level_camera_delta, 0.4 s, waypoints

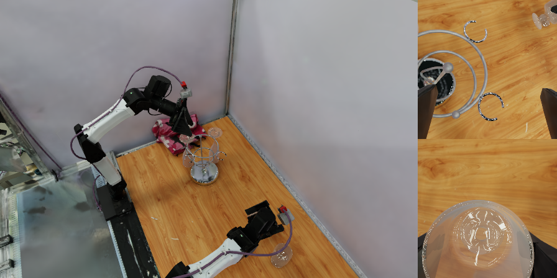R 209 979 442, 51 51 69, 52 46 -72, 66. L -73 783 731, 89 43 -13, 5 -38 -92, 92. Camera 1174, 0 76 65, 100 0 0

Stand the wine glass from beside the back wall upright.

R527572498453484477459 L453573565534538509501
